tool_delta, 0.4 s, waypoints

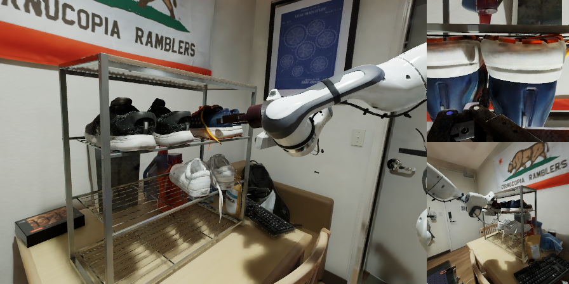R 45 53 779, -74 22 64, -65 0 -76, 87. Camera 541, 1 16 99, 100 -6 0

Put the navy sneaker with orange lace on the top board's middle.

R485494528503498500500
